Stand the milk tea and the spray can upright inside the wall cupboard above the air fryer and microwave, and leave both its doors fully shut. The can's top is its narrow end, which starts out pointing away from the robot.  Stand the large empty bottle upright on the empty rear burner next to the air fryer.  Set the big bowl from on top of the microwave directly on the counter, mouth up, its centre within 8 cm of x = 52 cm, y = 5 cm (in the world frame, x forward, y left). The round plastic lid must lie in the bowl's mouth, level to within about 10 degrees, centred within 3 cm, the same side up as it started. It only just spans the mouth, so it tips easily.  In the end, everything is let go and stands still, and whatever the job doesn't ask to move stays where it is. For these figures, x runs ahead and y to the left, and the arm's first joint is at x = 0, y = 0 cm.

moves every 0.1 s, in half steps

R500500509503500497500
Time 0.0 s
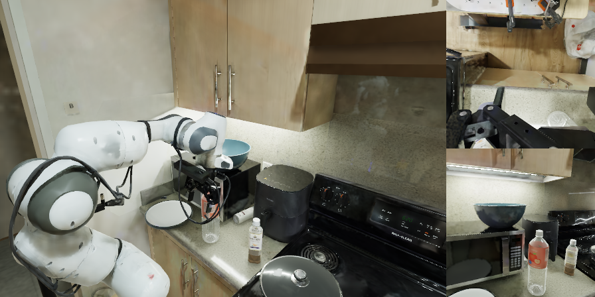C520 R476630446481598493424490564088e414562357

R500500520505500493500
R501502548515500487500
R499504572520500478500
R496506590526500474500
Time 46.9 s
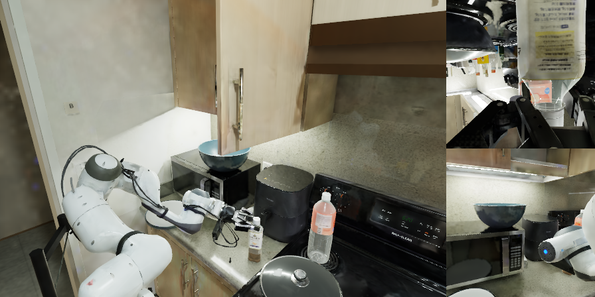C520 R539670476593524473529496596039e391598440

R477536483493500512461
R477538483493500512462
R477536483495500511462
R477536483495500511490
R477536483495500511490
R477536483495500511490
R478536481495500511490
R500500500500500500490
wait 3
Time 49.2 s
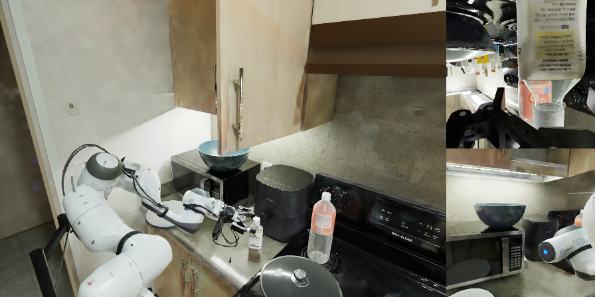C520 R539670476593523473529496596088e392597439

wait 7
R500508500
R500514500499500502500
R500538500498500504500
R500556500498500505500
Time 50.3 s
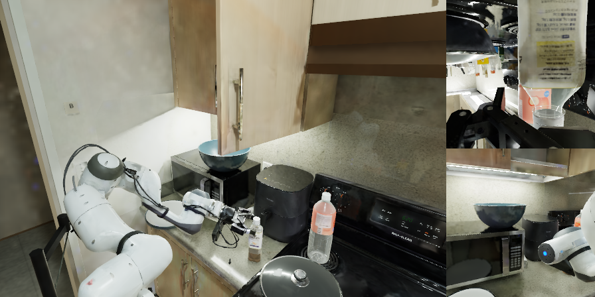C520 R538673476593524473529498596088e393598440

R500572500497500507500
R502580501499500506500
R503572503
R505562504503500503500
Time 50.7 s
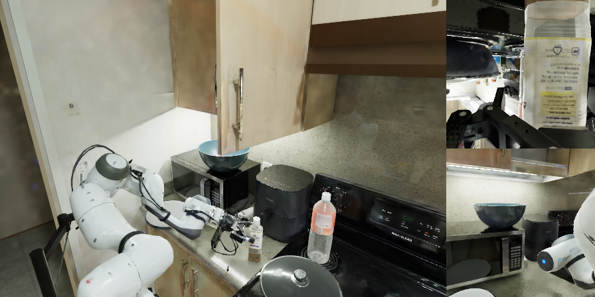C520 R537684475592527471529502596088e396600443

R507542505
R508528506e490544518
R508516506e486538511
R507510505
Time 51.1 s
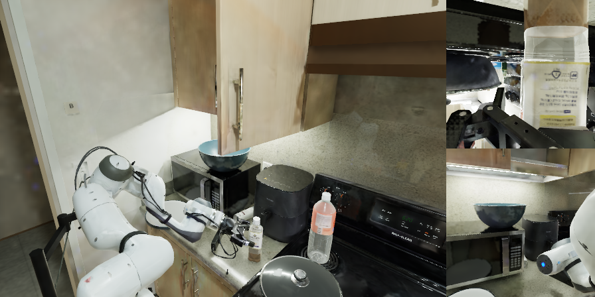C520 R538688475591529471530502595088e397602445

R507506505
R507504505
R507502505502496496460
R506502507502496496460
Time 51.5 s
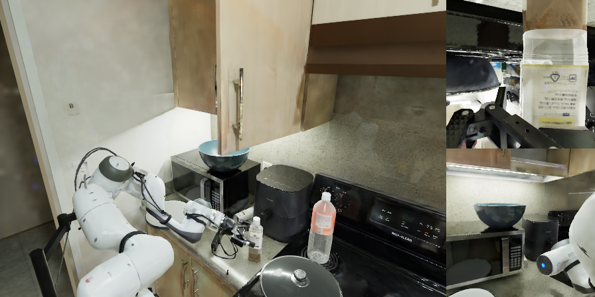C520 R538689476591529471530501596080e396603446

R505500504502498496460
R504498502502498496460
R502496501501498498460
R499494502501498498460
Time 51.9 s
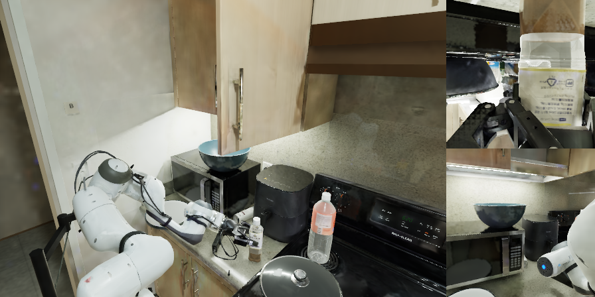C520 R539689476592527472529501596057e395606446

R497494501500500500460
R496494498500500500460
R496496498
R499496497
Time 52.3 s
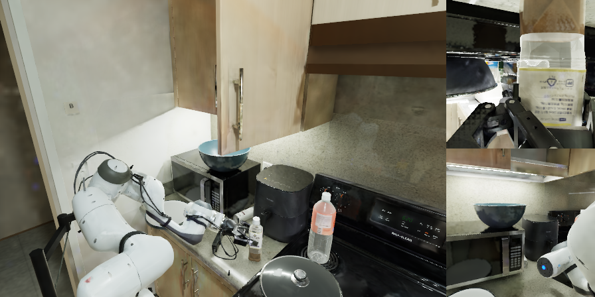C520 R538689477592527473528500596057e395606446

R500496496
R500496496
R498490495
R497486497
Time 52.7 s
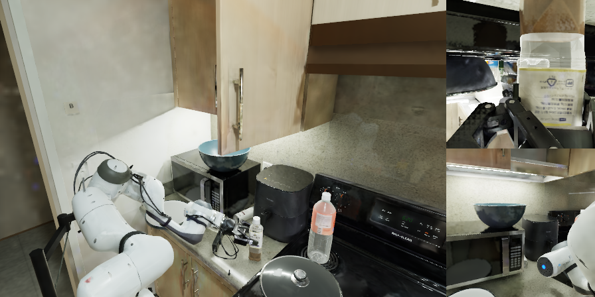C520 R539688477592527473528500596057e395606446

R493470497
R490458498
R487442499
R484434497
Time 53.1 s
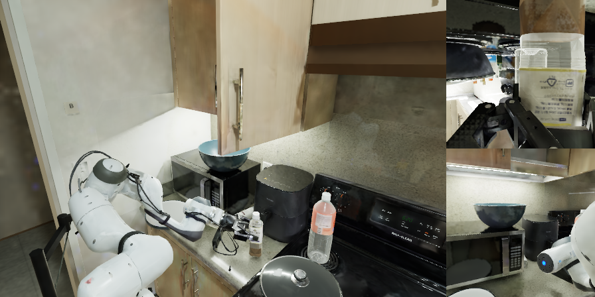C520 R539682478593525474527499596057e393605444

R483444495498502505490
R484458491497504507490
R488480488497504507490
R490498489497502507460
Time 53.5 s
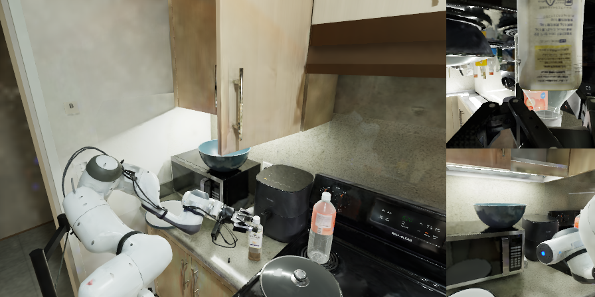C520 R538672478593525473528498596048e391600440

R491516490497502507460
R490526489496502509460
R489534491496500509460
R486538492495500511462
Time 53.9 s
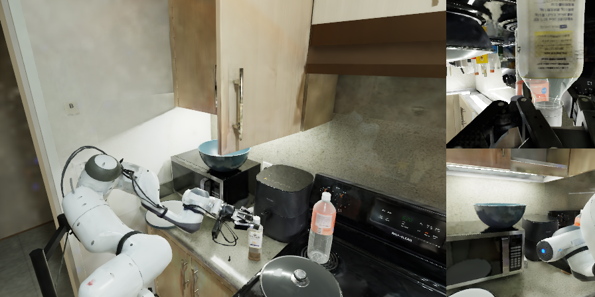C520 R538670478593524473529498596037e391599440

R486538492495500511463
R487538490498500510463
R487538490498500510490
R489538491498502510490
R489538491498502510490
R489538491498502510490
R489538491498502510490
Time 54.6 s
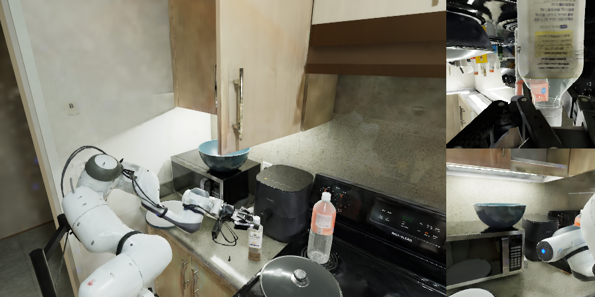C520 R538670478593524473528498596037e391599440

R491532492498502510540
R494526493498502510540
R498520495498500510540
R505508498499500508540
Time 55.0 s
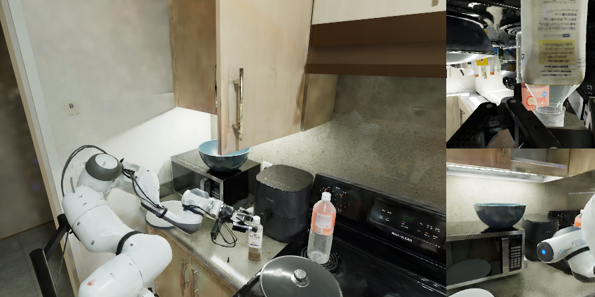C520 R537672477593525473528499596059e391598439

R509500500498500505533
R508498501498500505524
R510502502498500504515
R510508502498500504506
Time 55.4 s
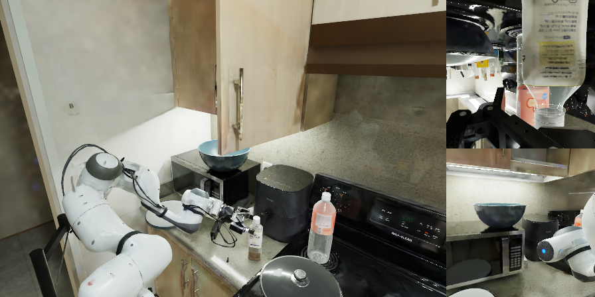C520 R537672477592527473528499596088e392597439

R511524500
R510540502
R509558504
R509564504
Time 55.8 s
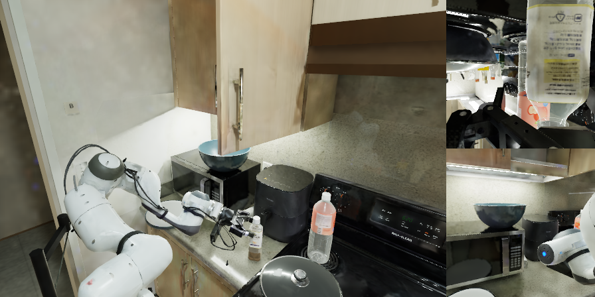C520 R537677476592528472529501596088e393598440

R512556507
R515548511
R516540514
R516534514
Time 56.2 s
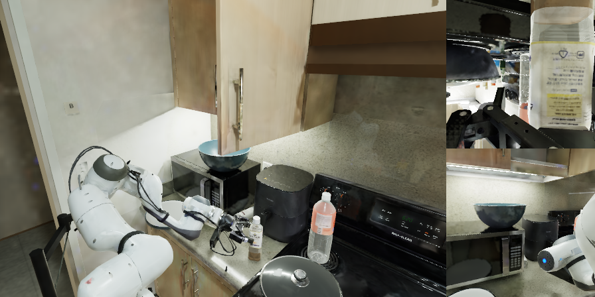C520 R536684476591529472529502596088e394600443

R516530514
R516522514
R514520513
R514520513
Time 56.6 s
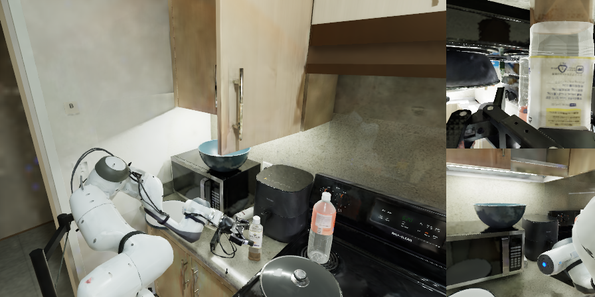C520 R537687476592529472528502596088e394603444

R514524513
R514522513
R514520513
R514516513
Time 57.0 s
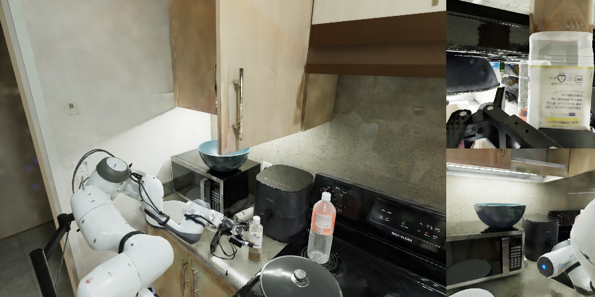C520 R537689476592529472528502596088e395604445

R514514513
R512510512e501530513
R512510512
R512508512
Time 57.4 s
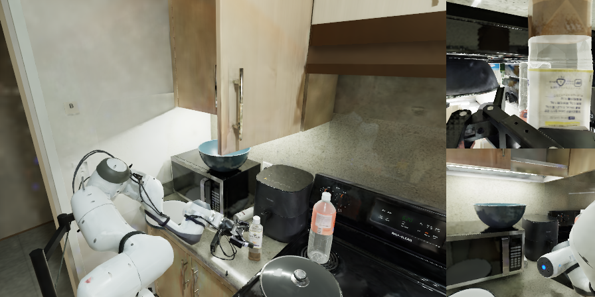C520 R537690476592529472529501596088e394605446

R512506512500500496460
R511506509499500497460
R510504507501500498460
R507502503500500500460
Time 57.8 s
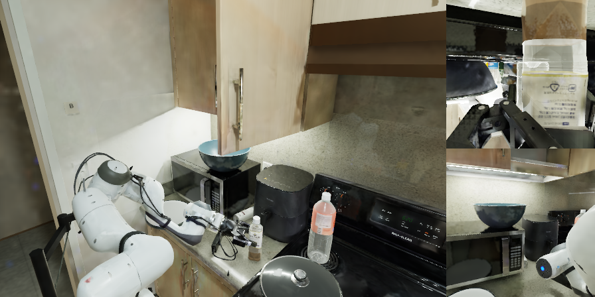C520 R538691477592527472528500596061e394608447

R504500502500500500460
R498500499499500502460
R496500498499500502460
R496500498499500502460
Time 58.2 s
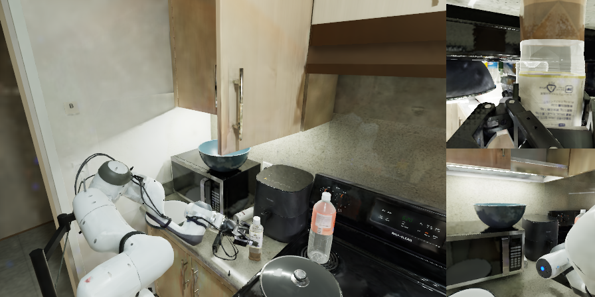C520 R539691477592527473528501596057e395608447

hold
hold
hold
hold
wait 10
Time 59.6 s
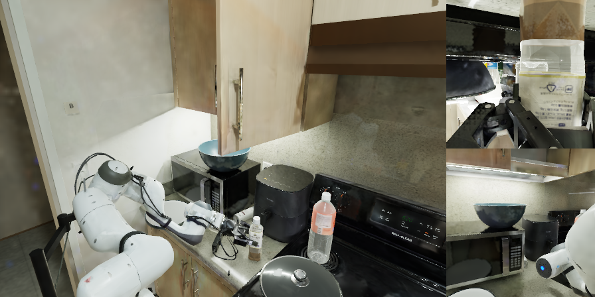C520 R538691478592528473528501596057e395608447

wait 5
R498496499
R498494499
R498486499
R498478499
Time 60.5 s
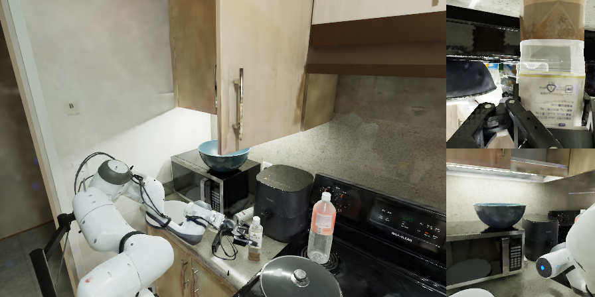C520 R538691477592528473528501596057e395607447

R497466501
R499456502
R501456503
R504458502
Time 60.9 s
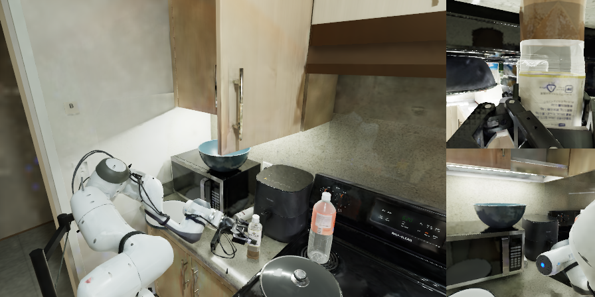C520 R537688477592529473528501596057e394605445

R504468500
R506472501
R508476501
R508476501
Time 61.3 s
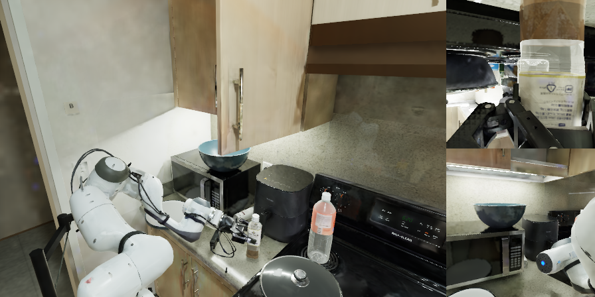C520 R536687477591530473529501596057e394603444

R507476503498500495490
R509476504498500495490
R507480503
R507486505
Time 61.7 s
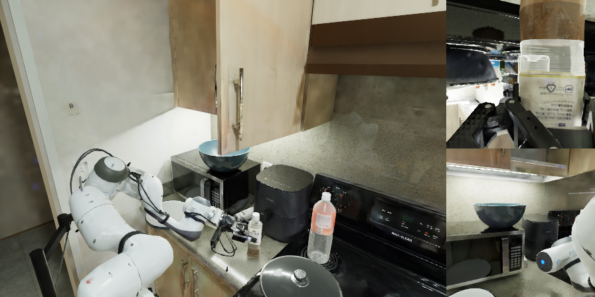C520 R537685477592529472529501596057e394603444

R505492504
R502496505
R502500505
R500500504
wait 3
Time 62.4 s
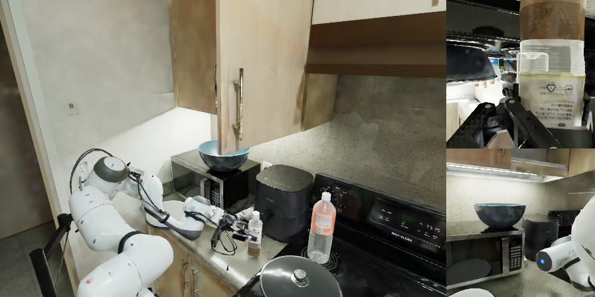C520 R537684478592528472529501596057e394603444

hold
R500494500
R500488500
R497470501
R495452502
R493450501
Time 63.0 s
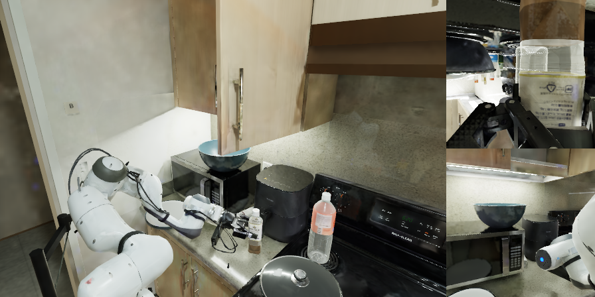C520 R538680478592526472528501596057e393602443

R489456500
R490476493
R491492490
R493502486
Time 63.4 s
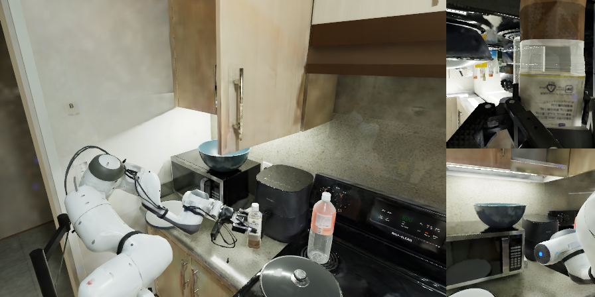C520 R537675480593526473528500596057e392599441

R495504487
R494504489
R496504489
R495502491
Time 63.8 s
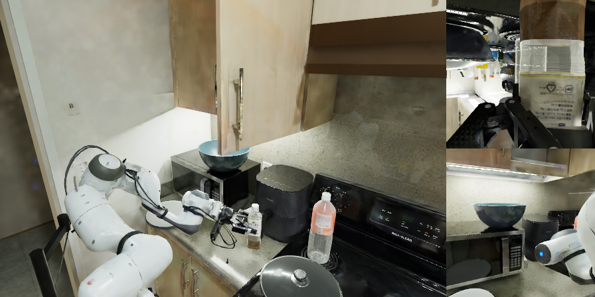C520 R537675479592527472529501596057e393599441

R496502494
hold
hold
hold
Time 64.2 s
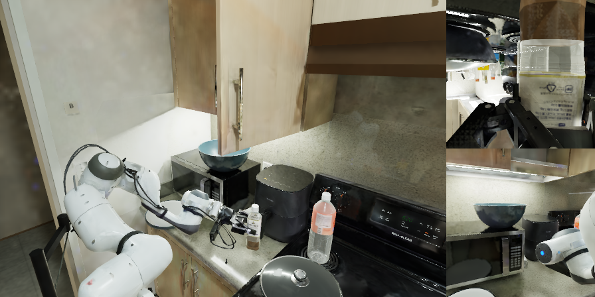C520 R536676478592528472529501596057e392597440

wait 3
R497488501501496498490
R492478503501492498490
R477446503503482499490
R464422502504472500490
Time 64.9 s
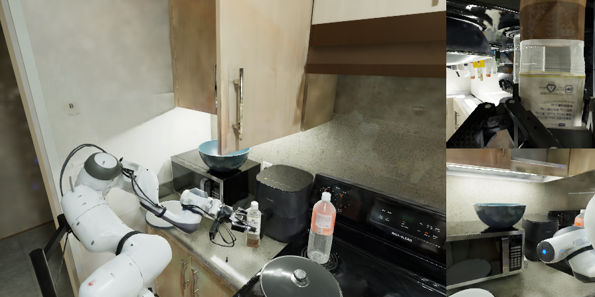C520 R535671479593527477524501597057e390596436

R446392498506462501490
R433376494506456501490
R425368491508454501490e409484364
R423366490508452501490
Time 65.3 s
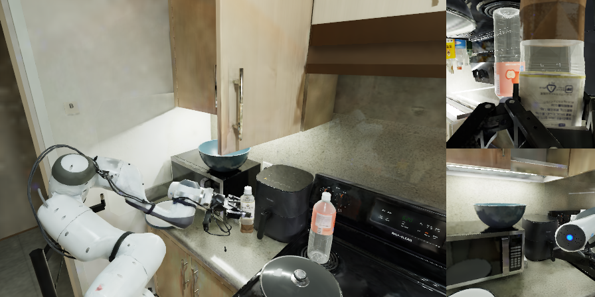C520 R527652479596528498503497600057e380591420

R426362494507450499490
R428352495507450494490
R428344495508450492490
R427340496508450491490
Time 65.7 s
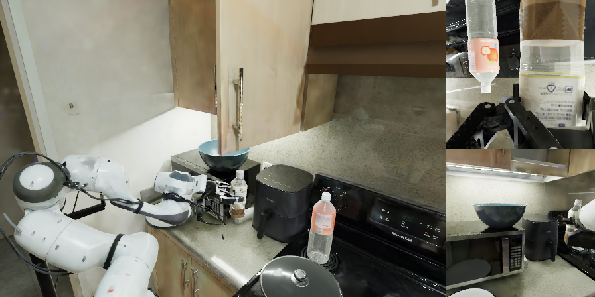C520 R517632479593529524477494597057e373587400

R425340498508450491490
R425340498508450491490
R429342502508452492490
R433344508506454496490
